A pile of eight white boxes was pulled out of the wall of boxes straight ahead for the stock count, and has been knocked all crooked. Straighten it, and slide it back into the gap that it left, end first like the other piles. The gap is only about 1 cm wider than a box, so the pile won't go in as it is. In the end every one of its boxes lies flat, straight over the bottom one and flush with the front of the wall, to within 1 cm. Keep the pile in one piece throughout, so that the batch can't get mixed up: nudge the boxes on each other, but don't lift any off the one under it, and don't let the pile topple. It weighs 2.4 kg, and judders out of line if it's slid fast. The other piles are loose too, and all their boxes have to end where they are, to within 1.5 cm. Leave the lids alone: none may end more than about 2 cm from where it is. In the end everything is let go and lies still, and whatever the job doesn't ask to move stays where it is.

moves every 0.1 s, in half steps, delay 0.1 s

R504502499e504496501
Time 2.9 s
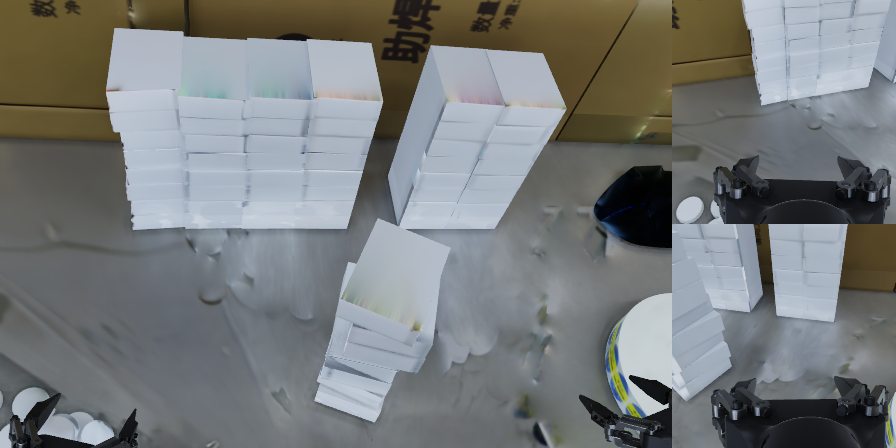C552 R623696345466557575592503539090e660628200 L462694325511556582599501487089e480652181

R521506495497498494500e512480503
R542512489494496487500e525460509
R559516483492492483500e536440517
R571516483491488479500e545424526
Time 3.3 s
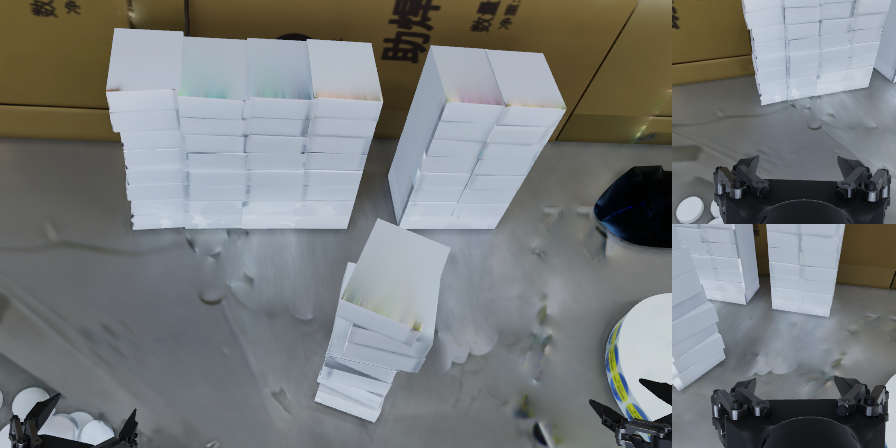C552 R628697343468560573591499541090e663623201 L462694325511556582599501487089e480652181

R581514484489484476500e552410539
R580508492489480474500e558402554
R576506502489476474500e560398570
R559500513491472477500e559400588
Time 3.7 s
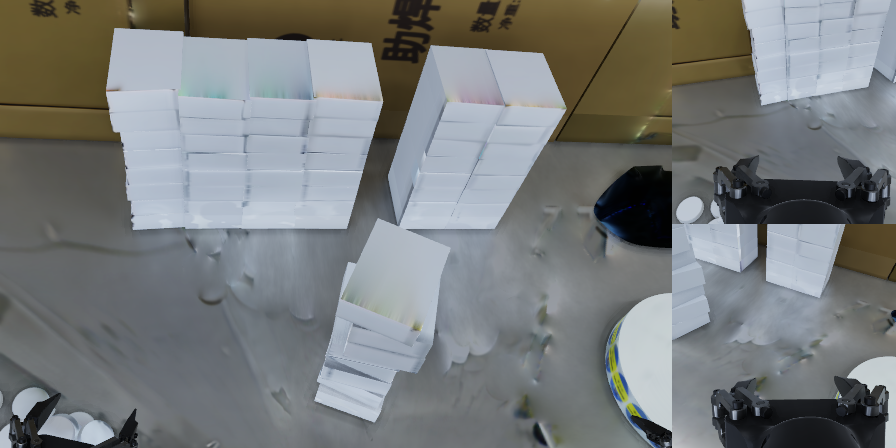C552 R644699341471570566585487551090e673606210 L462694325511556582599501487089e480652181

R543500526491468479500e557408604
R516502536490464485500e553422620
R490506549491462491500e550440631
R461512555492462497500e543460637
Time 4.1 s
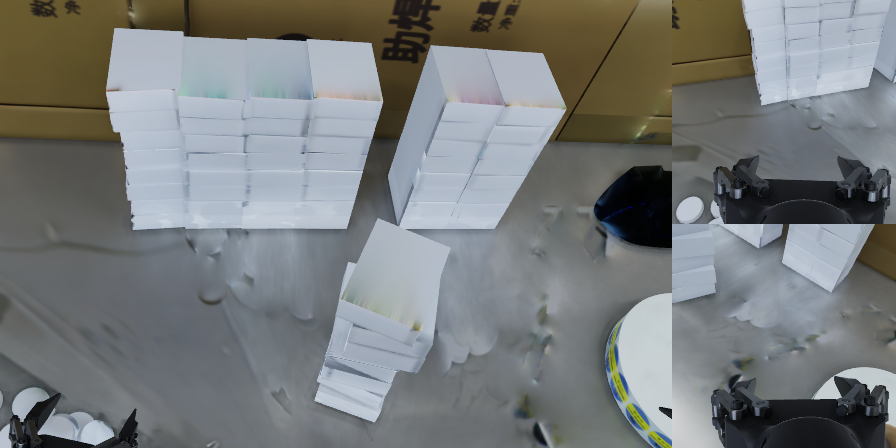C552 R651698348466576555569481570090e684589230 L462694325511556582599501487089e480652181

R437522554494462503500e537482638
R417528550495464509500e530504633
R404536542494468515500e523524624
R397538535496472520500e518542613
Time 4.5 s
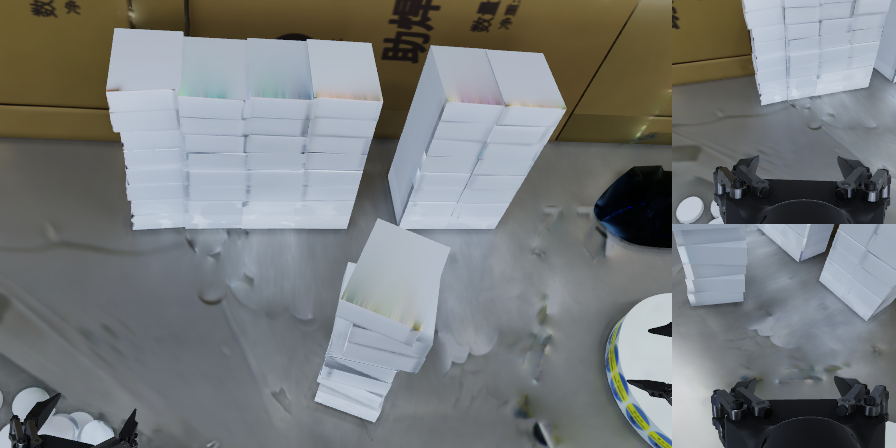C552 R638700358451576542550485585090e690586255 L462694325511556582599501487089e480652181

R396538527495476524500e512556596
R403536518495480526500e508564578
R414534513497486524500e504566561
R426530509497492524500e502564545
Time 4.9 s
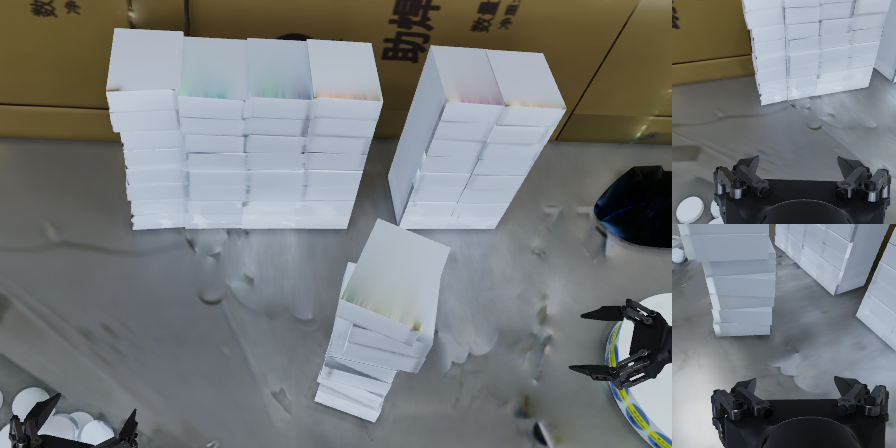C552 R619706364433567532537493593090e693596273 L462694325511556582599501487089e480652181

R439526502495496522500e500558530
R455522502498498518500e499550520
R467512502498498512500e498536512
R482508502499500506500e499522508
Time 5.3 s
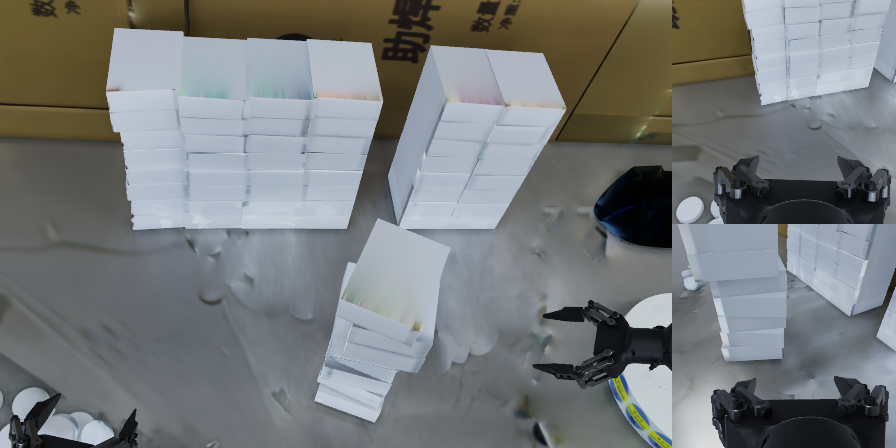C552 R608710365424558528534499594090e693606278 L462694325511556582599501487089e480652181

R492502503e499510504
hold
hold
R499498504
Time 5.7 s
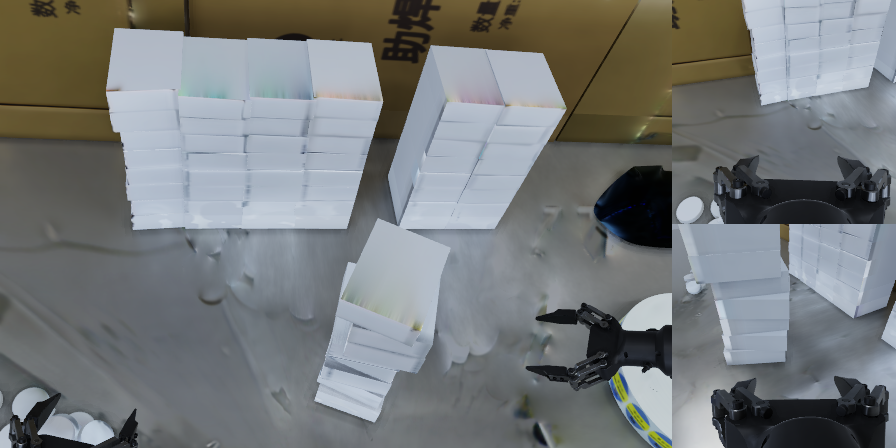C552 R606711365423557528534500594090e693608279 L462694325511556582599501487089e480652181

R499498504
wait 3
R498502500 L507506507500506500500
R494506497 L514510514500514500500
R489510493500502502500 L523518525500522500500
R483514488498504502500 L528524530500528500500e409488531
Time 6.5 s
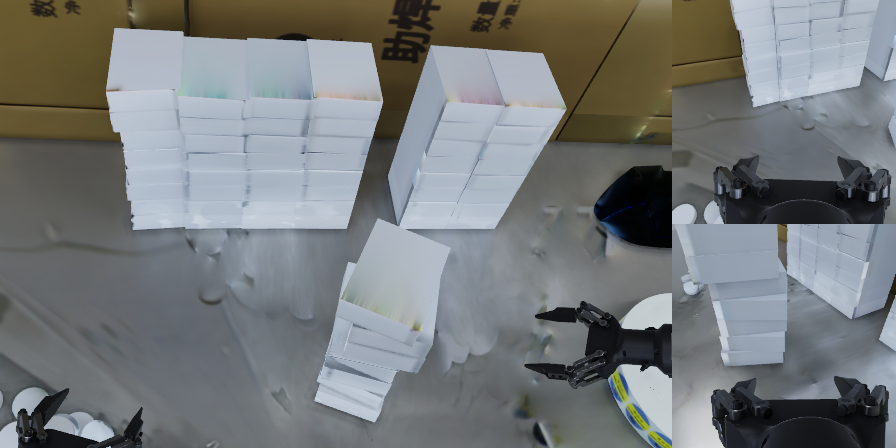C552 R606711366423556529535500594090e693609279 L464695327516556581598501480089e475652183

R480518483 L534528535500532500500e394484543
R476518485498504500500 L538536537498536500500
R476520485 L541536540498538500500
R472520480498502500500 L539536539498536500500
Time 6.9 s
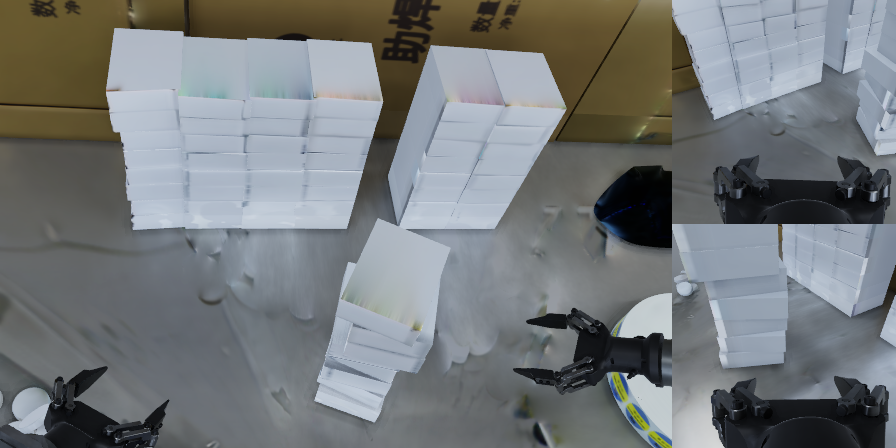C552 R602714364424556532539500592090e693610280 L472700335536556575590501456089e455651193

R472522482500504500500 L539536539498536500500
R470522480500504500500 L539538539498536500500e418494592
R469524478498504502500 L541538540500536502500e425494599
R468524480 L544540538498538502500
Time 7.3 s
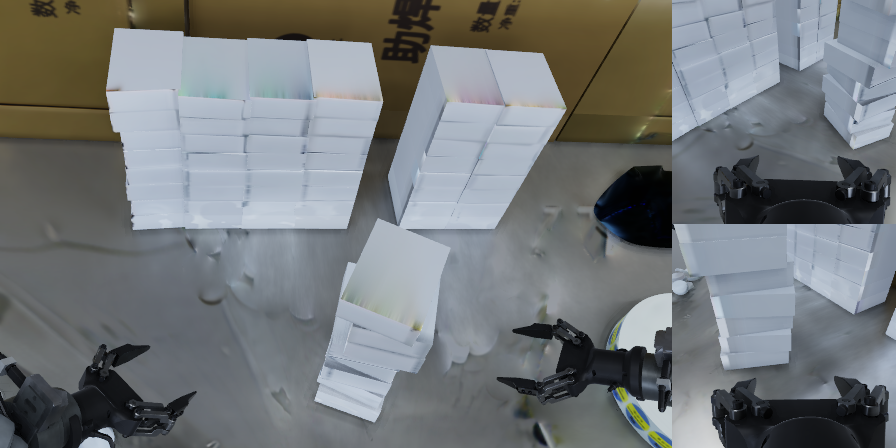C552 R597718362425556535542499591090e693612280 L481707344555556562575501433089e439651211

R467526478498504500500 L545540540498538500500
R466524480 L541540541500536500500
R463524475498502502500 L541542540500536500500
R466526482498504502500 L543540542498536502500
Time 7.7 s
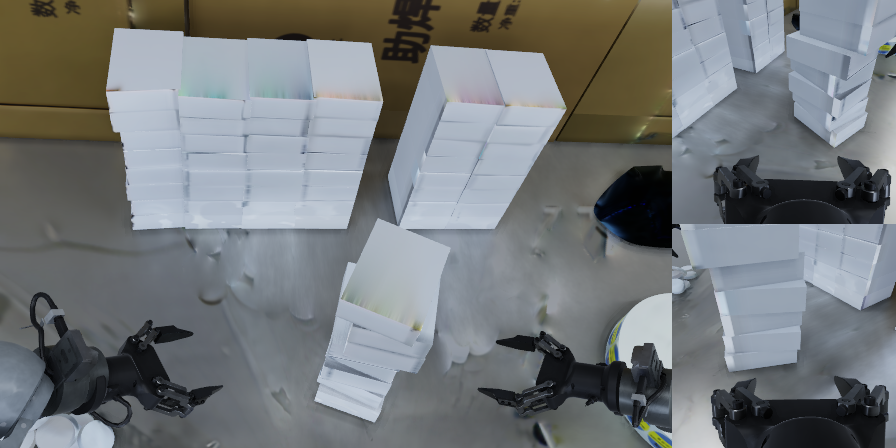C552 R592722360426556537545500589090e692616281 L492715351570556544553501415089e431654232

R476518483 L525524529498520500500
R474516483498502500500 L526522530500520500500
R472522484 L538534531500530500500
R472516482500500502500 L531522528500520498500
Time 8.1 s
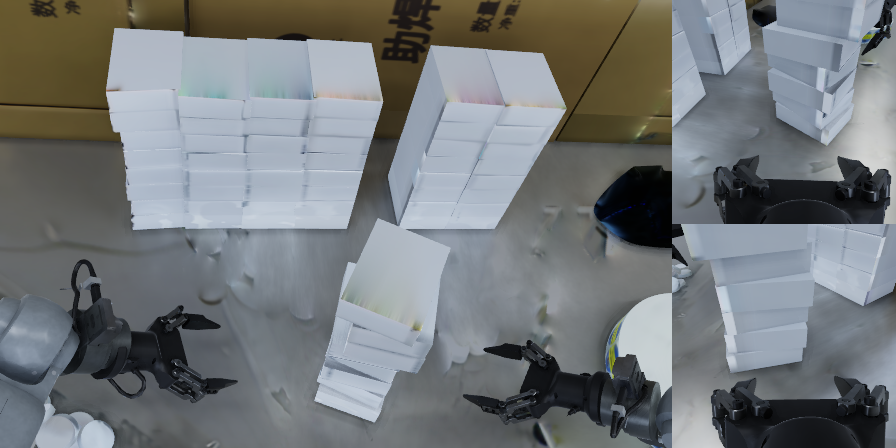C552 R587726358428557539548500588090e692620282 L499721357577557528534500406089e433662248

R474518485500502502500 L526526530500520500500
R470522484500504500500 L538534531500530502500
R472518482 L533524526500520500500
R468518482498502502500 L527526528498520500500
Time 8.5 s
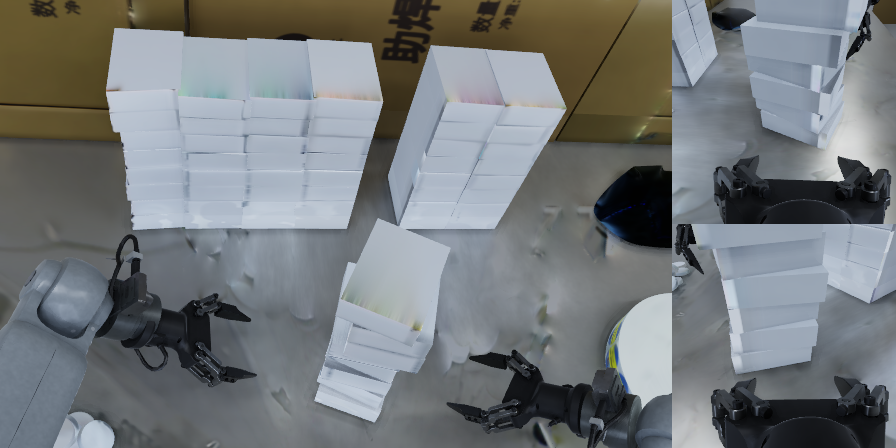C552 R582730356428556541550500587090e691625282 L507726363581557514517501401089e440668265

R468524484 L537538529498530500500e534500599
R470518480 L537524529500522500500e522492581
R470518482498502502500 L525530525498520502500
R470522486 L533534526498526500500
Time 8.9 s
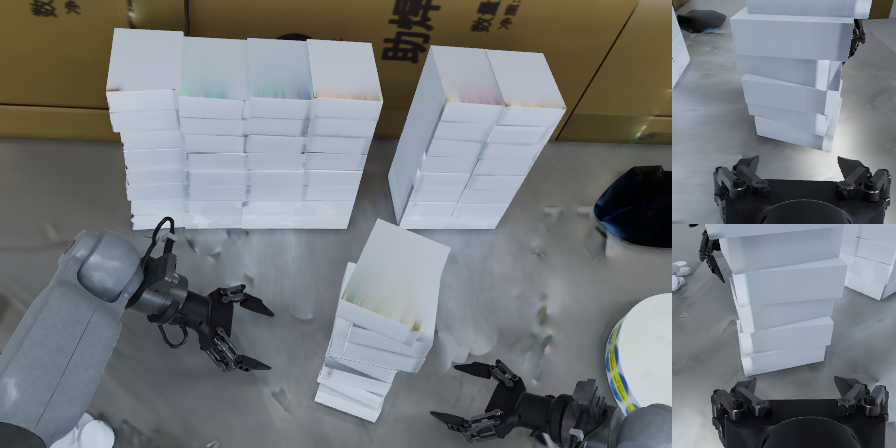C552 R577733354429556542551500586090e689630283 L514732368582557500500500400089e446668281

R468520482498502500500 L537528527498522500500
R475516487 L521524523500516502500e526476568
R478514485500502502500 L516522518500514502500e518470563
R479512487 L516522514498514502500
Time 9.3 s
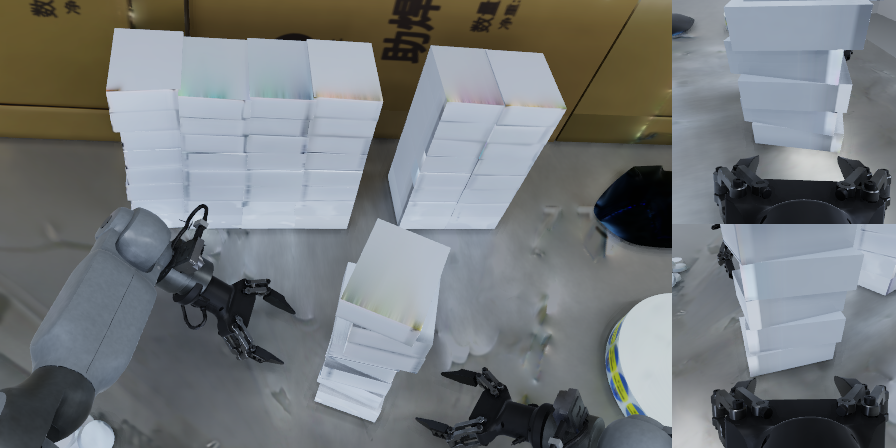C552 R572737352430556544553500585090e688635283 L521737373582556487484501401089e454667296

R483512488 L515518510498510502500
R489508493 L509512509500506502500
R493508493 L503510506500506500500e506478529
R495508493 L507508507500506500500e506476531
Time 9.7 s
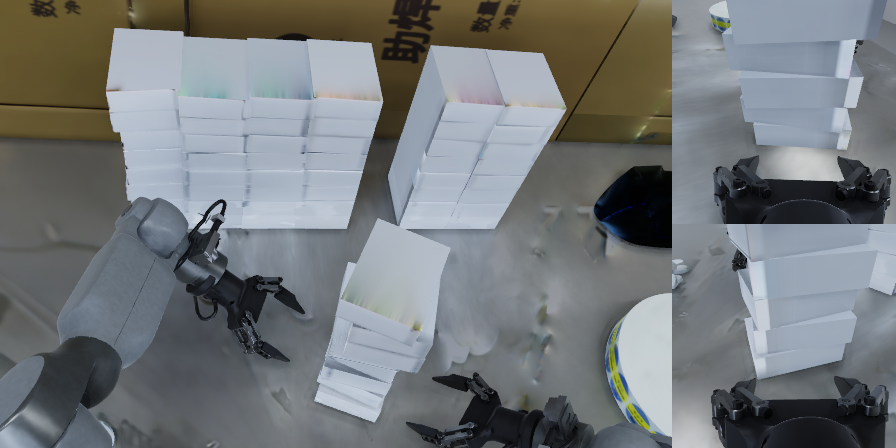C552 R569738351430556544554501584090e687638283 L524739375580556481477500403089e459665304

R495508493 L503512504499506504500
R495508493498502498500 L507508505
R495508493 L507506505500504500500
R489504491 L505506505500506500500e515482528
